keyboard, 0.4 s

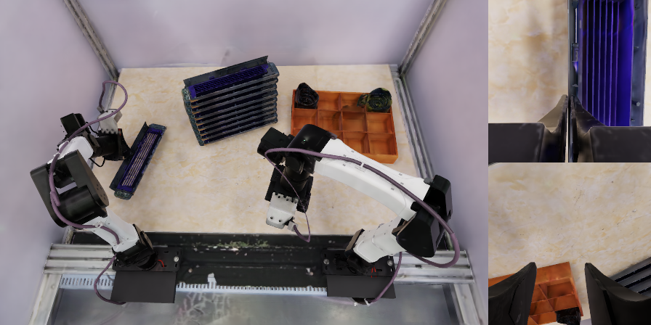R 75 772 337, -13 99 -9, -95 -10 31, 50. L -434 888 536, 31 73 61, 95 -21 -24, 4. Camera 956, -5 88 48, 100 6 0

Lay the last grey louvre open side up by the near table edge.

L> d27 r8 s38 e6 x4
